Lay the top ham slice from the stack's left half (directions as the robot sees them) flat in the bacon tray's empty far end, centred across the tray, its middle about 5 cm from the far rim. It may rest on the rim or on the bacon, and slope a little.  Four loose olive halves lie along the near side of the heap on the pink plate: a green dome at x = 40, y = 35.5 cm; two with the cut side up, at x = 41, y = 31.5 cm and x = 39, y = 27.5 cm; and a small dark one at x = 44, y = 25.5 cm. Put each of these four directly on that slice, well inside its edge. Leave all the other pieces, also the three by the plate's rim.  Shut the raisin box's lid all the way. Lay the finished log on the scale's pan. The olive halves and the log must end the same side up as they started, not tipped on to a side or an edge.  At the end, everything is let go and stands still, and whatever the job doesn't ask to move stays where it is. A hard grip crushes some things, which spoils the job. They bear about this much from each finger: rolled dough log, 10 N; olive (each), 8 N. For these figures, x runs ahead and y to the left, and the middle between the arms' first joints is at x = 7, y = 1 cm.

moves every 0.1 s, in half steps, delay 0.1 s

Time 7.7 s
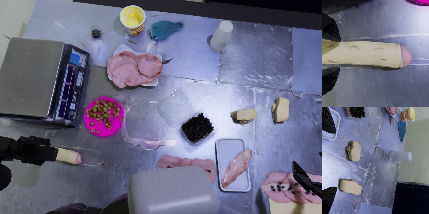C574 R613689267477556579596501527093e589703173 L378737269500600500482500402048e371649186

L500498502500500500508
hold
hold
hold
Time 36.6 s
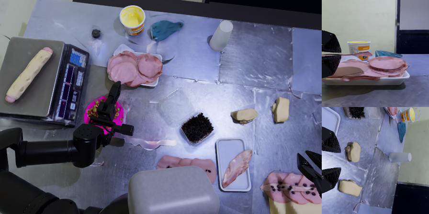C574 R612689267476556579596502528027e591697166 L451725344526518595495598482003e375666255

L506486501508500497497
L506486501506502497497
L504488502506502497497
L502486502506500497497
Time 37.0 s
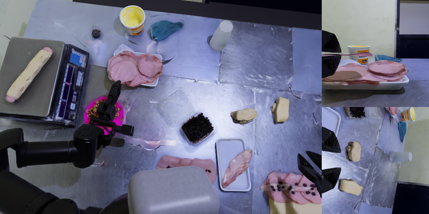C574 R613689267476557579596502527027e591697165 L451723344527514595496599486003e375666255

L502490502506500499497
L504488502
L504490500506500497497
L504488500506500497497
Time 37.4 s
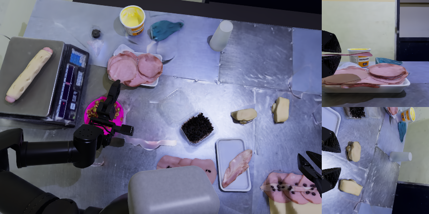C574 R613689267476557579596502527027e591696165 L451722344526511596496599489003e375666255

Re501490488 L504492502
Re501490488 L506488501504502498497
L504488502506502497497
L502488502506500499497
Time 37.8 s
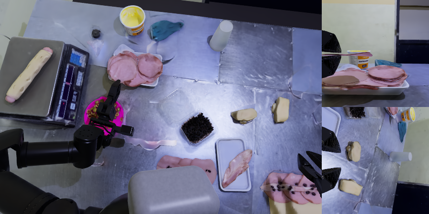C574 R613689267477557579596501527027e591695164 L451721344527509596497600491003e375667255

L500490502504500500497
L506488501506500497497
L506486501506500497497
L504492502
